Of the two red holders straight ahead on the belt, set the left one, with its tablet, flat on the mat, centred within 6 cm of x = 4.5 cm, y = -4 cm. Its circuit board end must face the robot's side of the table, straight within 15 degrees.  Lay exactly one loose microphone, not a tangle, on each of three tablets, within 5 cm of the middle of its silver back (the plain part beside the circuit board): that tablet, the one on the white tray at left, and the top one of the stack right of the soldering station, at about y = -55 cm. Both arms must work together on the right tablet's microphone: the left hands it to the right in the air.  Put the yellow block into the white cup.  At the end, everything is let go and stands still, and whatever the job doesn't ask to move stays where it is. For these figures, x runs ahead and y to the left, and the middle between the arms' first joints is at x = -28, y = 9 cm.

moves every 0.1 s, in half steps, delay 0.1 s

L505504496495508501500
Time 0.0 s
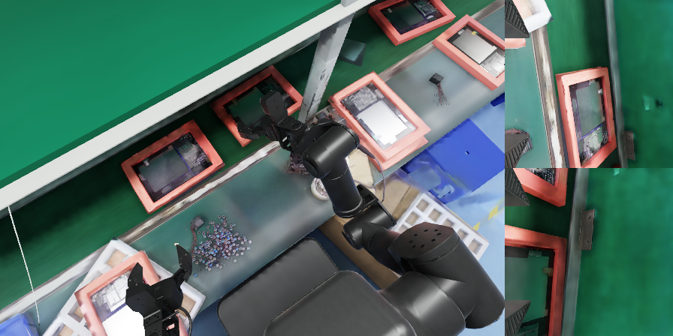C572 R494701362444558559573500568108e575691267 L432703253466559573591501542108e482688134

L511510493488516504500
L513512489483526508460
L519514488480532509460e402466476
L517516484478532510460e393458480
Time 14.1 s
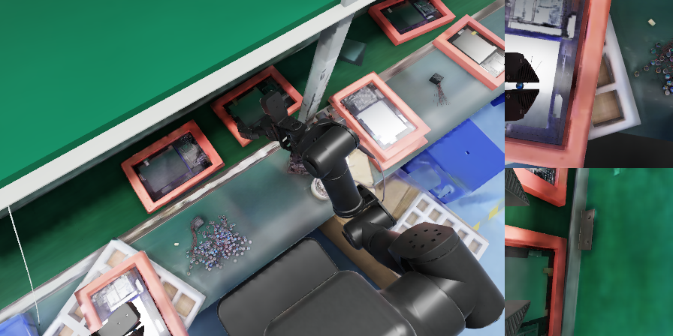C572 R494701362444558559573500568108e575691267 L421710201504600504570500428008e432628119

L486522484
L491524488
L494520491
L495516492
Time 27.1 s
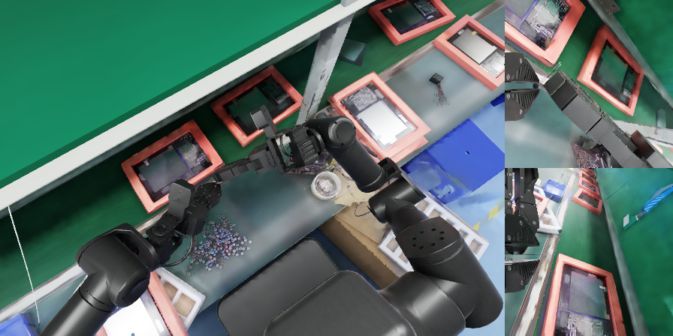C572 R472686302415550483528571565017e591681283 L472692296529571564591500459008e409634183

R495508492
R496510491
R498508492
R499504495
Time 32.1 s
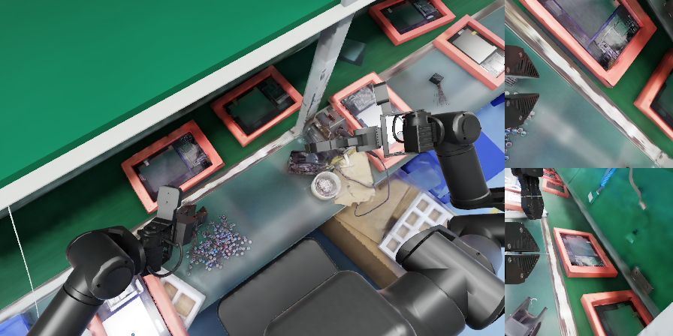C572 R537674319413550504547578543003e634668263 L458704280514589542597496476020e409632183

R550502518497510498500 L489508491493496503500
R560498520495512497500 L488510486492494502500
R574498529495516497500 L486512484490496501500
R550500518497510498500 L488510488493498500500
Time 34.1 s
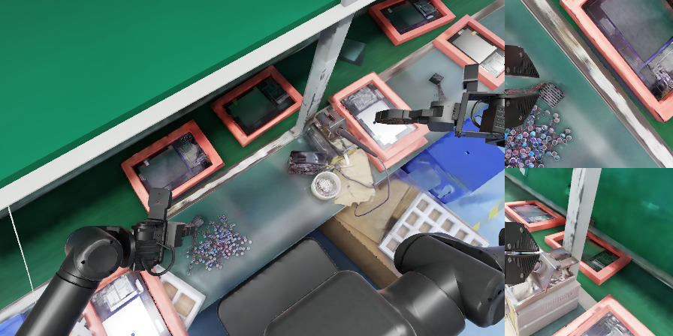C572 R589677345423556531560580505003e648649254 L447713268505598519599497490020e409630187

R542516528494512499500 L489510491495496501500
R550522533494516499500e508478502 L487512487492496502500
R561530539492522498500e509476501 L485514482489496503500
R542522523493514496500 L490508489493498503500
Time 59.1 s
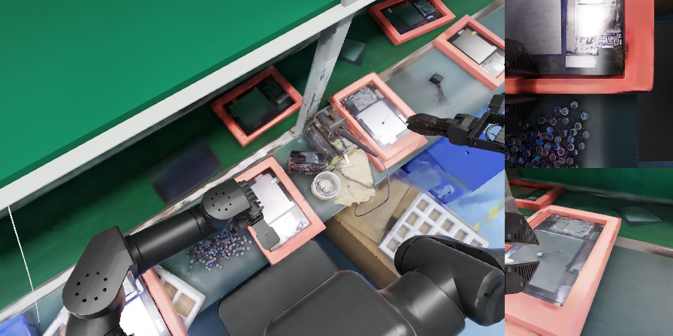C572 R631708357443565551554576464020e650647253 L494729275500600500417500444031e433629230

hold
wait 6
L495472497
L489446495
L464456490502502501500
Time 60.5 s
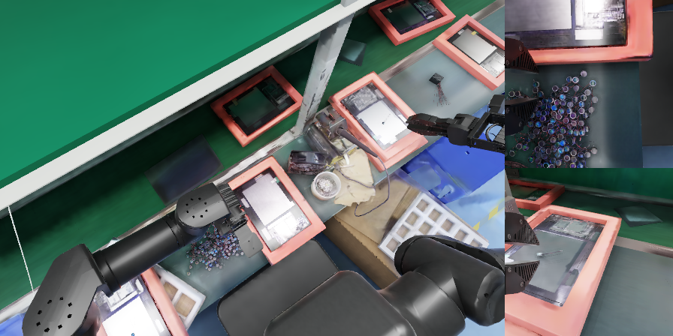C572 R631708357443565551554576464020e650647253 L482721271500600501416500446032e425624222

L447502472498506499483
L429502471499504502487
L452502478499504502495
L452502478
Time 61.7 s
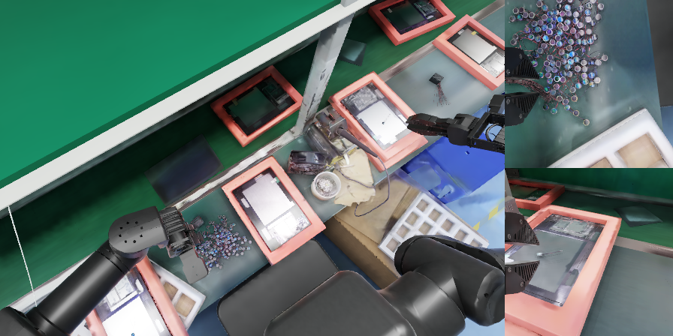C572 R631708357443565551554576464020e650647253 L451722257500600501411500454016e412623199

L478510489
L485516493500502500500
L488518493
L489514491
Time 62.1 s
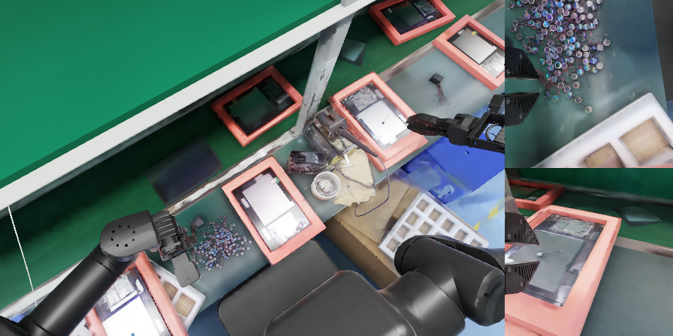C572 R631708357443565551554576464020e650647253 L447724256500600501410500455016e411624197

L491514492
L491514492
L491514492
L492510493
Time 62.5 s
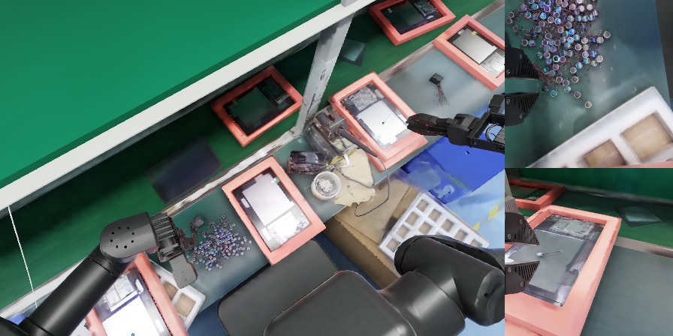C572 R631708357443565551554576464020e650647253 L445726255500600501410500456016e411624196

L496506495
L499504497
L499502497
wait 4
L500508500
L500516500
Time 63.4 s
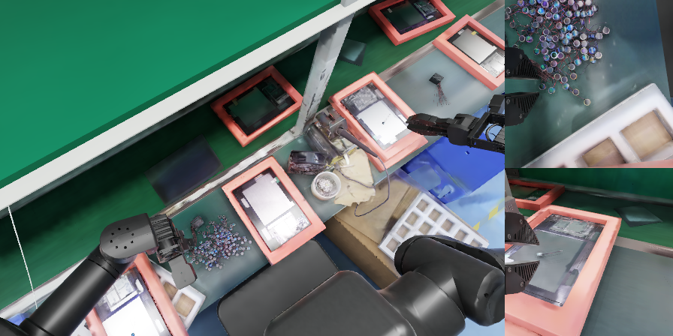C572 R631708357443565551554576464020e650647253 L445728254500600501410500456016e411625196

L501518498
L503512499
L502512501
L502514501
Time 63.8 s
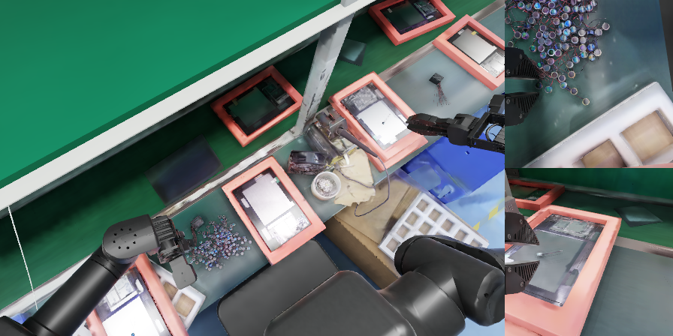C572 R631708357443565551554576464020e650647253 L444730254500600501410500456016e411626196

L502514501
L502512501
L502506501500502500494
L502502501500502500494
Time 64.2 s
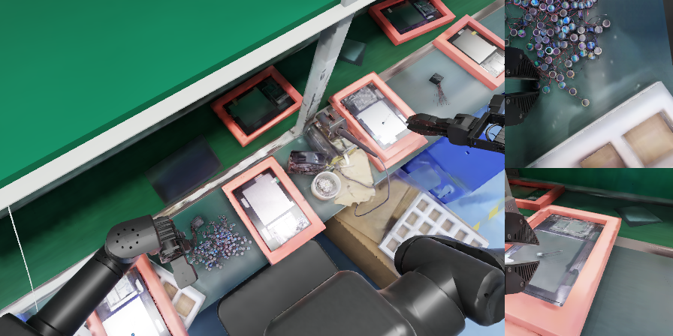C572 R631708357443565551554576464020e650647253 L444733254500600501410500456016e412627197

L502500501500500500491
L503500502500500500493
L503500502500500500494
L502500501500500500495
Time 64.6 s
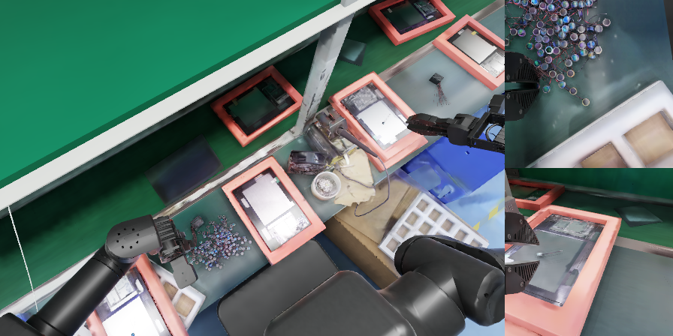C572 R631708357443565551554576464020e650647253 L444733254500600501410500456008e412627197

L500500500500500500495
L500500500500500500495
L500500500500500500504
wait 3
L503472502
L505444503
L523444523503500499500
L543458538504498498500
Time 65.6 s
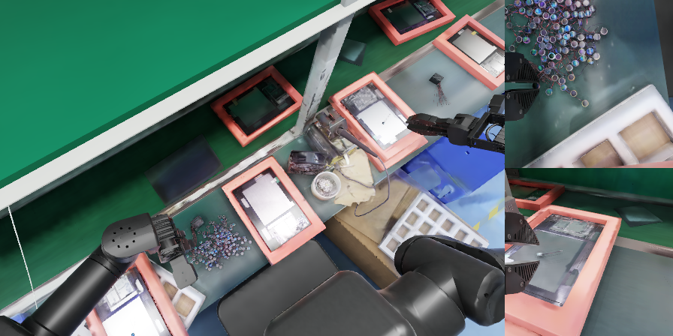C572 R631708357443565551554576464020e650647253 L446727255500600500410500456008e412625197

L557468541
L533480527
L536490529501500498500
L548496536502496497500
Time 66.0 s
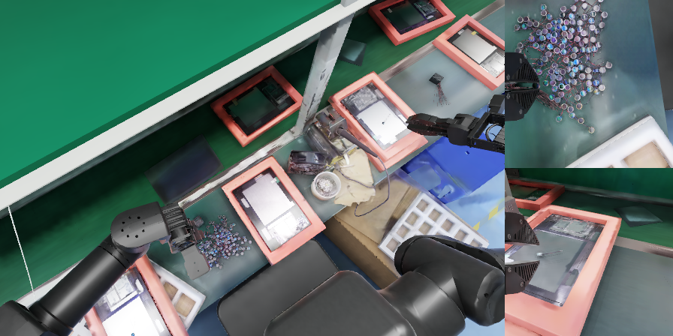C572 R631708357443565551554576464020e650647253 L455722261502600501411502455008e414623203

L561496546e521520543
L541498529e514518527
L544496531502498497500
L550496537
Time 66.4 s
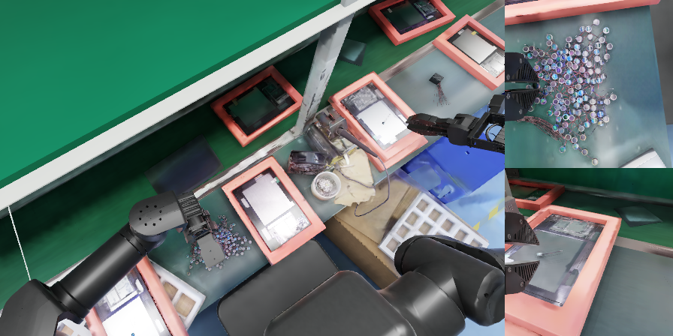C572 R631708357443565551554576464020e650647253 L464721268503600502412504453008e417626210

L562496545502498497500
L541498532
L540498531501498498500
L549496539502496497500
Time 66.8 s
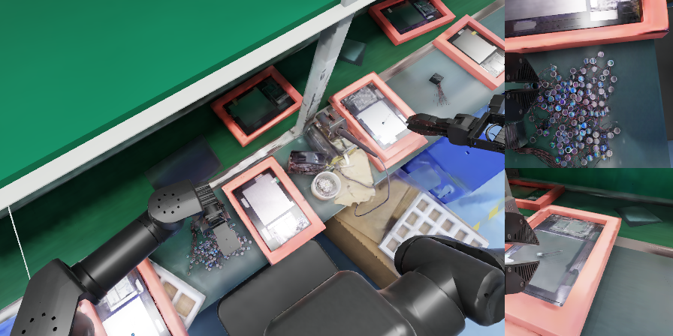C572 R631708357443565551554576464020e650647253 L474721275505600503413506452008e422627218

L562494545
L540496531
L542498530503498499500e525520524
L549498539502496497500e530524528
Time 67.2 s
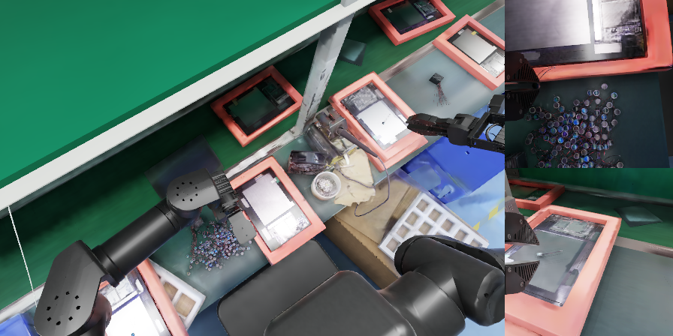C572 R631708357443565551554576464020e650647253 L484720282506600504413508451008e428629225

L565496544503498495500
L540496531
L541498529501498498500
L547502538501496498500
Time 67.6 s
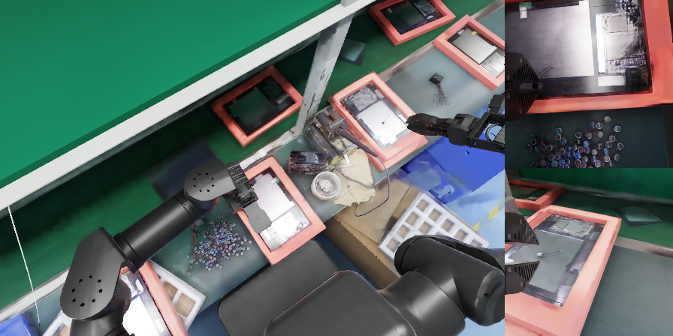C572 R631708357443565551554576464020e650647253 L494720289508599506414510449008e435632231

L553500539e542528528
L541500532501498498500e532528520
L530512520
L518520513501498498500
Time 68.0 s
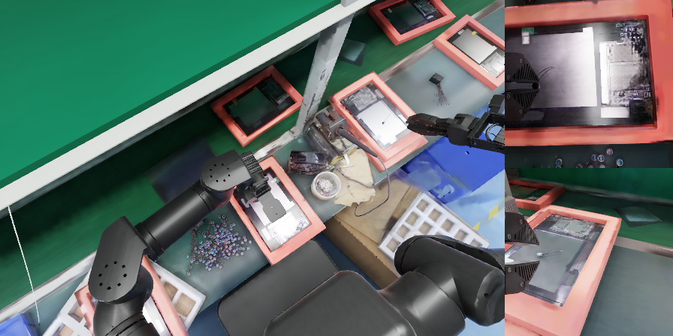C572 R631708357443565551554576464020e650647253 L503721295509599507415511448008e442636236

L509524508
L508520507
L506516506
L504512505e507524497
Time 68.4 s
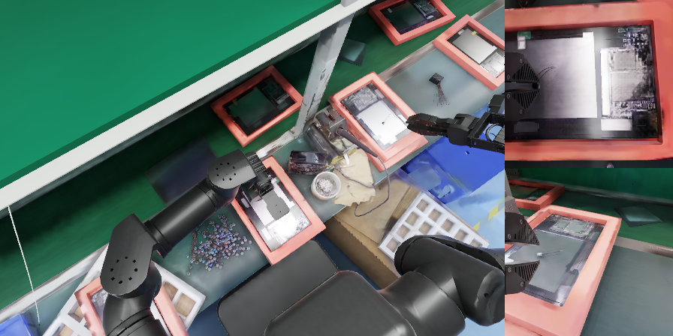C572 R631708357443565551554576464020e650647253 L506725297510599507416512447008e445639237

L501512503e503526495
L504512500
L499508502
L499506502
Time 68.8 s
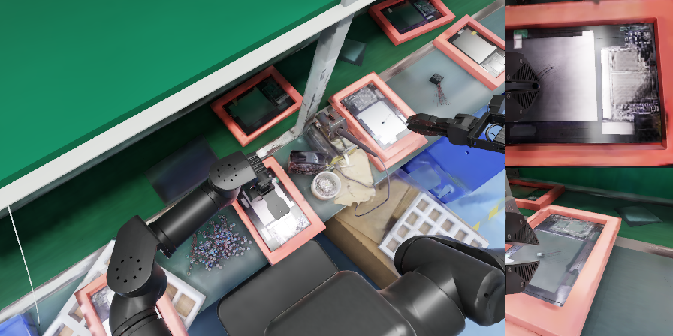C572 R631708357443565551554576464020e650647253 L506727297510599507416512447008e446642237

L499506502
L500504500500500500514
L500502500500500500509e498510496
L500500500500502500506e498510496
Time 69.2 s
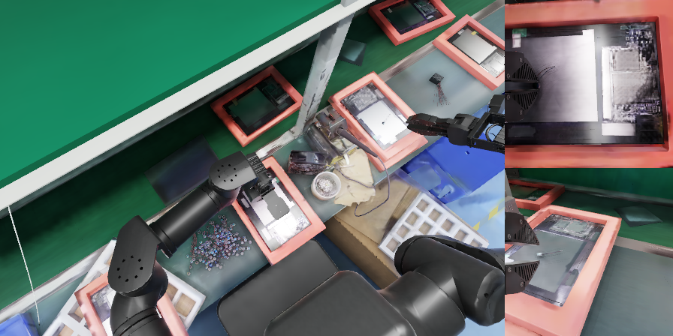C572 R631708357443565551554576464020e650647253 L506728298510599507416512447012e446643237

hold
L496498502
hold
hold
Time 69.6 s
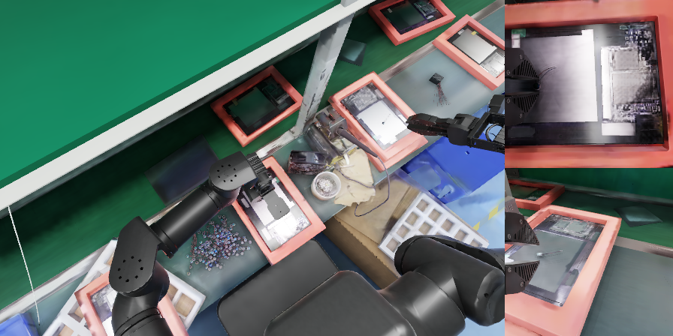C572 R631708357443565551554576464020e650647253 L506728297510599507416512447016e446644237

hold
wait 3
L498474499
L498448499
L490416494
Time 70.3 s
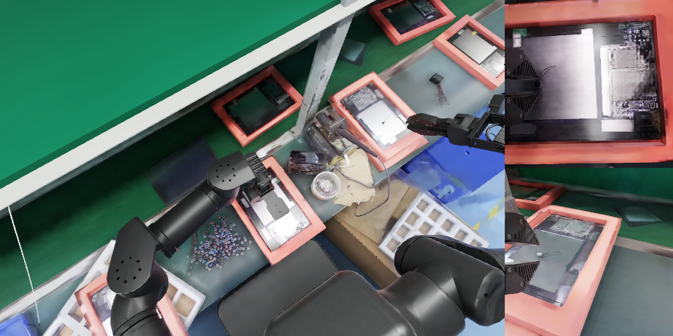C572 R631708357443565551554576464020e650647253 L506725297510599506416511448016e445643236

L476402485
L472412485e456474476
L476430485e465482476
L490464489
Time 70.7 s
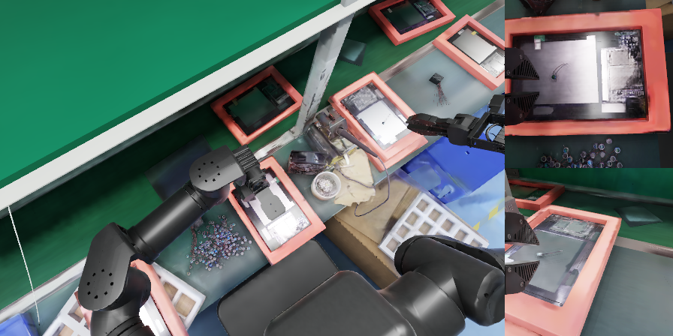C572 R631708357443565551554576464020e650647253 L501709294509599506416511448016e439637233

L497488498
L501500498
hold
hold
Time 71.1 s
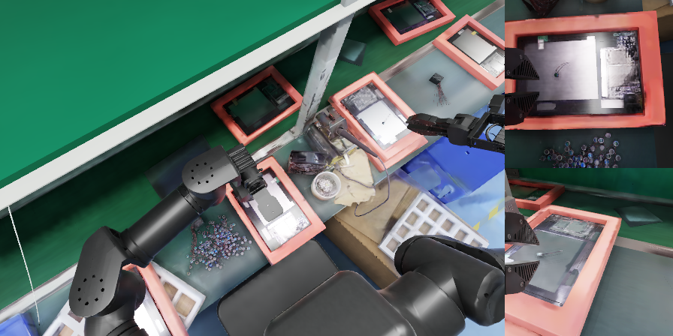C572 R631708357443565551554576464020e650647253 L500706294510599507416512448016e437636232

hold
hold
hold
hold
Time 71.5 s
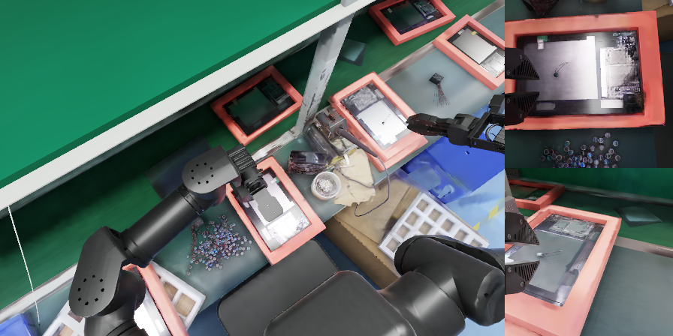C572 R631708357443565551554576464020e650647253 L500706293510599507416512448016e437636232

hold
hold
hold
hold
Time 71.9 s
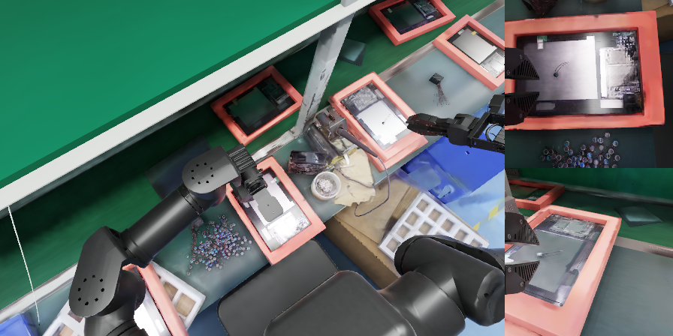C572 R631708357443565551554576464020e650647253 L500706293510599507416512448016e437636232

hold
hold
hold
hold
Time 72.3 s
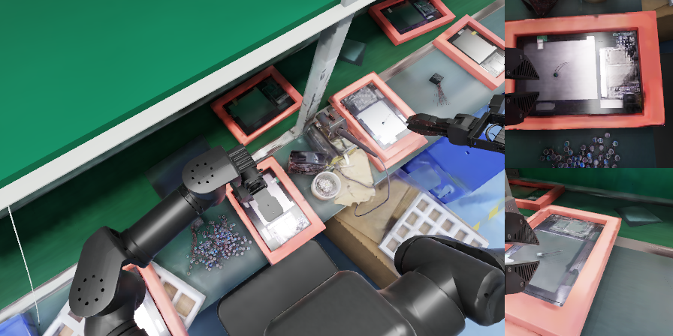C572 R631708357443565551554576464020e650647253 L500706293510599507416512448016e437636232

done
